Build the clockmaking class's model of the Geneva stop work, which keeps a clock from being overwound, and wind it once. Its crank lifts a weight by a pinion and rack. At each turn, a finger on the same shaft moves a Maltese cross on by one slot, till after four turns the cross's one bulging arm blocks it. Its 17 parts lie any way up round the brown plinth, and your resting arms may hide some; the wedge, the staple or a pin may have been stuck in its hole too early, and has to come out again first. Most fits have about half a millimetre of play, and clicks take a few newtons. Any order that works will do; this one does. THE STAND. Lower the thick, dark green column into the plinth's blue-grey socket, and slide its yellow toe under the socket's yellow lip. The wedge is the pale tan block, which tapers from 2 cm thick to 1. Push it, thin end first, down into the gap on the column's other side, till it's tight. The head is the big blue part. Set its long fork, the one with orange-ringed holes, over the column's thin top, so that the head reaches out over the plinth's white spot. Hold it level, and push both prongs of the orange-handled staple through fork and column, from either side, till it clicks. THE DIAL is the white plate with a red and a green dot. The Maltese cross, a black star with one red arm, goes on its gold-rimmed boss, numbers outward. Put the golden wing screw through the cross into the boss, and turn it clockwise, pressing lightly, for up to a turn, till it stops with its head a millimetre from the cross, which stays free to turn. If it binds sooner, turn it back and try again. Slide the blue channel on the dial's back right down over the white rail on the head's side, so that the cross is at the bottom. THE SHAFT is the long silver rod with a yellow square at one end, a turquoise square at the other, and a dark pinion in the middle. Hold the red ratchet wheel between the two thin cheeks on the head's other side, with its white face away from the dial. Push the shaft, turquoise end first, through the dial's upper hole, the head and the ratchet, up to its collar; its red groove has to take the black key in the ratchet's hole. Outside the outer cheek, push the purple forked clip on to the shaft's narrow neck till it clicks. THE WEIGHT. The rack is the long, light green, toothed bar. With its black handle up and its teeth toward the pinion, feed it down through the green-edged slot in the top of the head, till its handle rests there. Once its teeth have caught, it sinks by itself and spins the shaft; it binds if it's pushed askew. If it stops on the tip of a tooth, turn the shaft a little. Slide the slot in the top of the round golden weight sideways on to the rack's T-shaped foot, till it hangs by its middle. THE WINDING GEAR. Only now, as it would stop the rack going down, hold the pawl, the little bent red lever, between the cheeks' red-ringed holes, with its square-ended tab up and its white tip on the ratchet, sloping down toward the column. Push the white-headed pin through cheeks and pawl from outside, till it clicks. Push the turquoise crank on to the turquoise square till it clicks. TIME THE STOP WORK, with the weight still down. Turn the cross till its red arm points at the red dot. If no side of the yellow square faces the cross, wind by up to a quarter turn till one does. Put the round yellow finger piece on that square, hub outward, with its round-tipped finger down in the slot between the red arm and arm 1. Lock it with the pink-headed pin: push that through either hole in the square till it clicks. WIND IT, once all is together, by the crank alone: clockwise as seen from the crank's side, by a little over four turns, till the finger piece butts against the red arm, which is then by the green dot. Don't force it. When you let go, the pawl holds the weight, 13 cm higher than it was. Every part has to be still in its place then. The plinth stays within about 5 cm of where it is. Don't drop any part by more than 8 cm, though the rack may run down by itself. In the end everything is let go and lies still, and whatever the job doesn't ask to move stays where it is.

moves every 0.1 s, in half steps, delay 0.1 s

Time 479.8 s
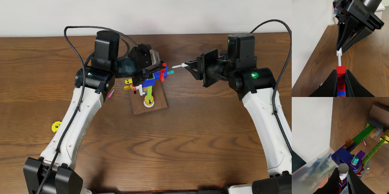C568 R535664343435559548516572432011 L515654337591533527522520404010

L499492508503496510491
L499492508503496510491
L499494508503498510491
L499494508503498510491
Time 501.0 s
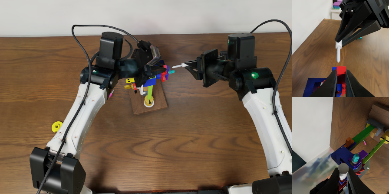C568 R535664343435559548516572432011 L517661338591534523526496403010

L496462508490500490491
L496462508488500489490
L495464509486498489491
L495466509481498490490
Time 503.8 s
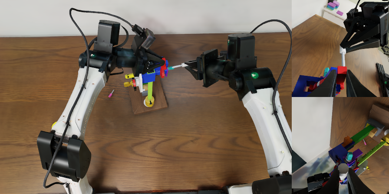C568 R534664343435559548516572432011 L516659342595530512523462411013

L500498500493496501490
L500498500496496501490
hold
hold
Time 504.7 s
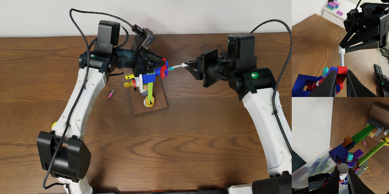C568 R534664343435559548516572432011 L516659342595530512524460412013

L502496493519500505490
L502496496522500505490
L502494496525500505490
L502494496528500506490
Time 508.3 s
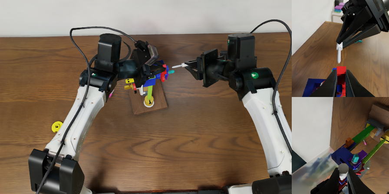C568 R534664343435559548516572432011 L516660338592531525528496404010

L500488497507504499490
L500488497
L500488497
L500488497
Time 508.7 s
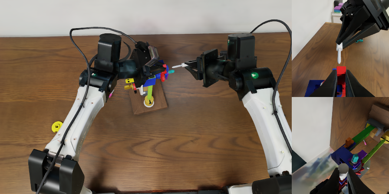C568 R534664343435559548516572432011 L516660338592531525527500404010

L499488498
L500490500
L500492500
hold
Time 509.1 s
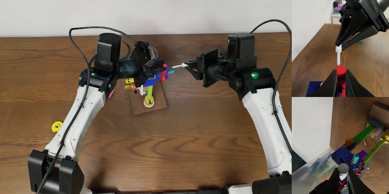C568 R534664343435559548516572432011 L516659338592530525526501403010

hold
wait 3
L500502500505498503490
L503504500512500505490
L501504502516498507490
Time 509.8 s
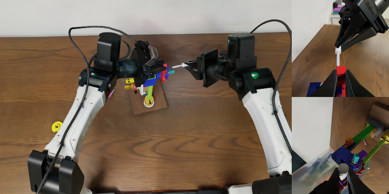C568 R534664343435559548516572432011 L516658338592529525525502403010

L500506503522498511490
L501510502524498511491
L501514502524498511491
L501518502523498512491
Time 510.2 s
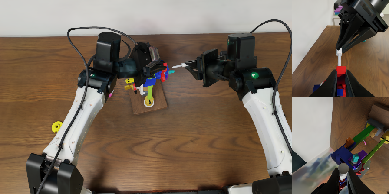C568 R534664343435559548516572432011 L516656338592529527525512404010

L503528500519500513491
L503534500512500511491
L503534500506498508491
L502534499501498507491
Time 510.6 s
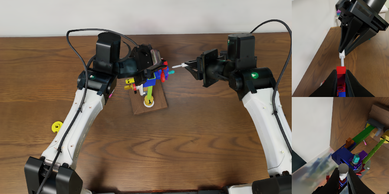C568 R534664343435559548516572432011 L516654338591529530524523406010

L502534499498498507491
L502534499497498505491
L502534499497498505491
L502532499495498504491
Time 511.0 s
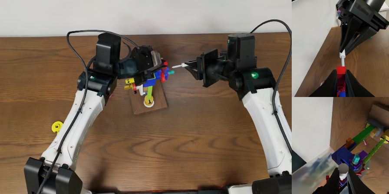C568 R534664343435559548516572432011 L516654338591529531524526407010

L501532502494498505491
L503530503493498504491
L501530504493498504491
L501530504491498502491
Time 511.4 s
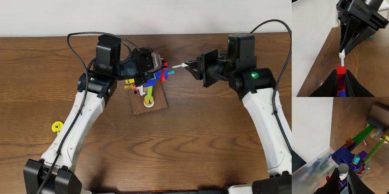C568 R534664343435559548516572432011 L517655337590529532524528407010

L500528503491500502491
L501528502490500503491
L501526504491500502491
L501524504491500502491
L501524504491500502491
L501524504493500504491
L501524504493500504491
L501522504493500504491
L501522504491500502491
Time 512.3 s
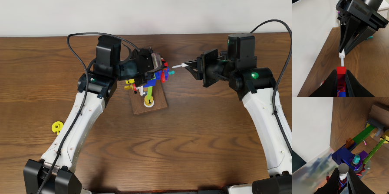C568 R534664343435559548516572432011 L517655337590529532524529407010

L501522504491500502491
L501522504491500502491
L501522504491500502491
L501522504491500502491
L499514506493498501491
L497508505493498501491
L497500505493498501491
L498492504493498501491
L499486506493498501491
L500462510500498497491
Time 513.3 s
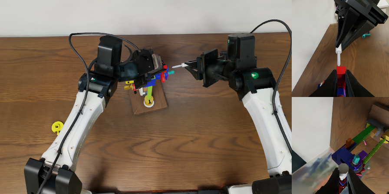C568 R534664343435559548516572432011 L516658337590533530524523406010

L500456513495498494491
L499454514491498492491
L499452514487498490491
L499448514487498490491
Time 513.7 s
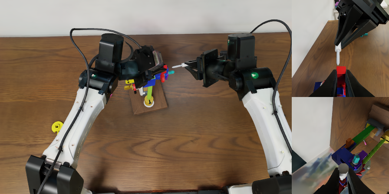C568 R534664343435559548516572432011 L517658337589536528524515404010

L496444514486498489491
L495442512486498489491
L496438511484498487491
L495436509483498486491
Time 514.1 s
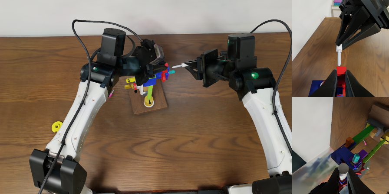C568 R534664343435559548516572432011 L517658338589539524526501403010

L495438509479498484491
L496440508476498483491
L496442508473498483491
L496444508472498484491
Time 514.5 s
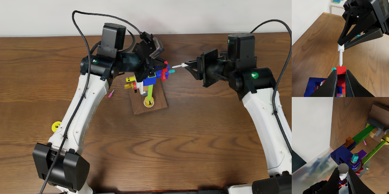C568 R534664343435559548516572432011 L517658340589541521528488405010

L496446508472496484491
L498448510473496483491
L498454510476496483491
L499460508479496484491
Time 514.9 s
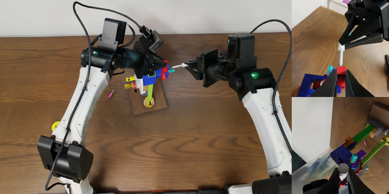C568 R534664343435559548516572432011 L517658341589543515530470409010

L499462508483496486491
L501462507489498486491
L501462507494498487491
L499462506497498487491
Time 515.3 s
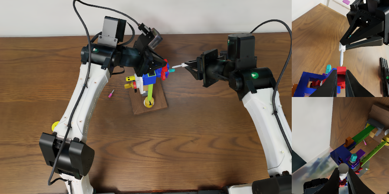C568 R534664343435559548516572432011 L517658341589543514531464412010

L498464504495500488491
L498464504498500488491
L499462506498500488491
L500464503500500490491
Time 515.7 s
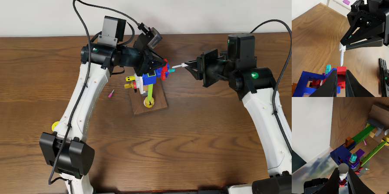C568 R534664343435559548516572432011 L516658341589543514532462413010

L501466502501502489491
L502466499502502490491
L502468496504502492491
L502470496505502493491
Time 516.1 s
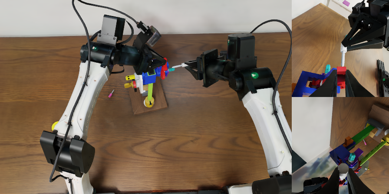C568 R534664343435559548516572432011 L516658342590542513532459414010

L503470495506502495491
L503470495506502495491
L502472493506504495491
L502472493506504495491
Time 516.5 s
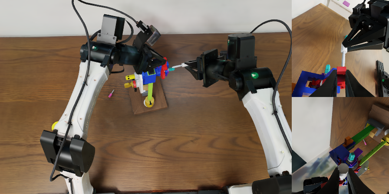C568 R534664343435559548516572432011 L516658342590542513532458415010

L504474492509504495491
L502474490509504495491
L502476490507504496491
L502476490507504496491
L501476492507504496491
L501476492507504496491
L501476492507504496491
L502478493507504496491
L502478493507502496491
L502478493507502496491
L501478494507502496491
L501480494505502496491
L501480494505502496491
L501480494505502496491
L502480493505502496491
L502480493505502496491
L501482494505502496491
L499482493
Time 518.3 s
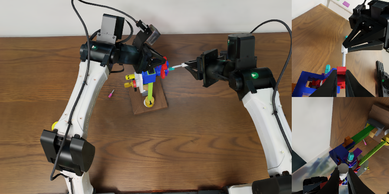C568 R534664343435559548516572432011 L516658343590541513532458415010

L499484493
L501486492
L499498496
L496592527480488519491
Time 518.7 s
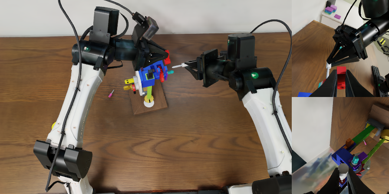C568 R534664343435559548516572432011 L517637336596527512520469407010

L500672570463482530491
L499684581460478533491
L498658574470480530491
L500500500500500500491
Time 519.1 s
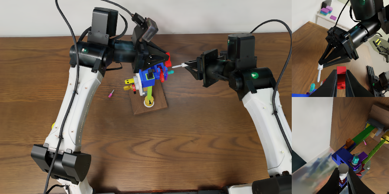C568 R534664343435559548516572432011 L517645337595530509521461410010

L500500500500500500491
L499488496
L498496504504496505491
L497500505504494505491
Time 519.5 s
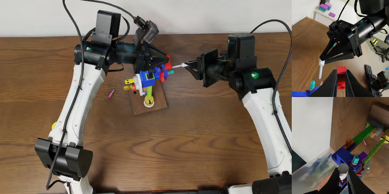C568 R534664343435559548516572432011 L518645336596528506517459411010

L496500508505494506491
L496500508505494506491
L495500509505492506491
L493502514505490509491
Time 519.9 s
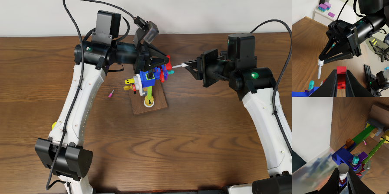C568 R534664343435559548516572432011 L518645336596528506517459411010

L490504516505490512491
L488502517505490512491
L486502521506490511491
L486512527505488512491
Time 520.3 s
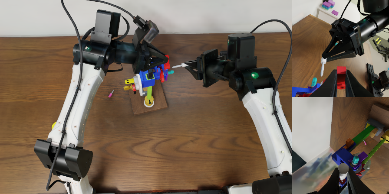C568 R534664343435559548516572432011 L517645336594532509522460411010

L484518528500488513491
L486520527500490513491
L488526530500492510491
L491536530500494510491
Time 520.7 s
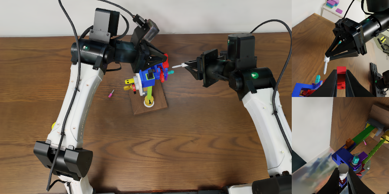C568 R534664343435559548516572432011 L516644337593536512526462411010

L493540529499494508491
L493534526498496507491
L492536525498496507491
L493540526498496507491
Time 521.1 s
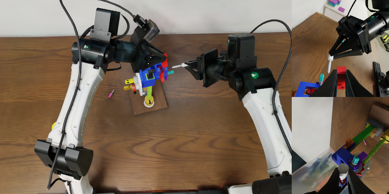C568 R534664343435559548516572432011 L515646338592538513528464411010

L493538523498496507491
L492536522497496505491
L494534521494496505491
L494534521494496505491
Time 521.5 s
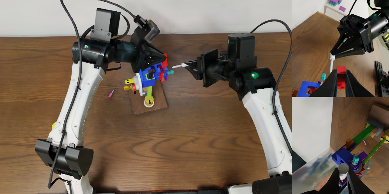C568 R534664343435559548516572432011 L515647339591538514528466410010

L494534521494496505491
L494534521494496505491
L494528518495496504491
L493516511
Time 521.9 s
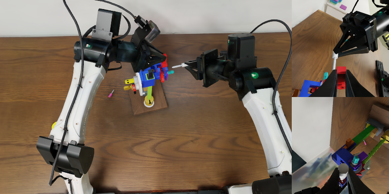C568 R534664343435559548516572432011 L515650340591540514529465411010

L494506505
L495502504
hold
hold
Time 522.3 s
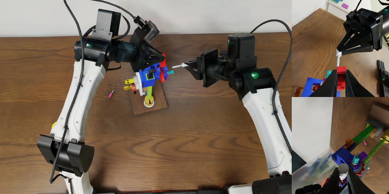C568 R534664343435559548516572432011 L515651341590541515531464412010

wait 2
L502504499
L502506499500502500491
L502506496
L502504496498504501491
